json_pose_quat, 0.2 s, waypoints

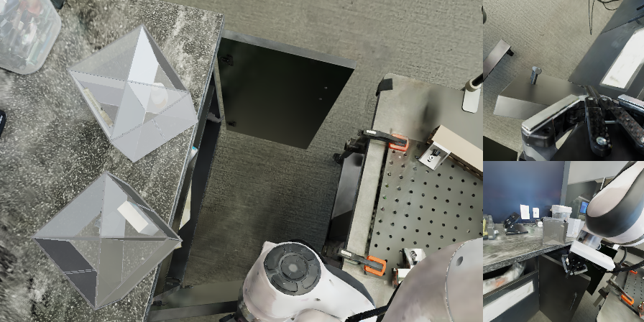R 487 315 324, 5 33 -94, 74 62 26, 2. Camera 533 205 1208, 6 -20 -98, -96 -30 0
{"arm": {"position": [0.487, 0.315, 0.324], "rotation": [0.046, -0.403, -0.899, -0.166], "gripper": 0.002}}

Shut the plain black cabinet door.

{"arm": {"position": [0.505, 0.269, 0.323], "rotation": [-0.018, -0.324, -0.932, -0.161]}}
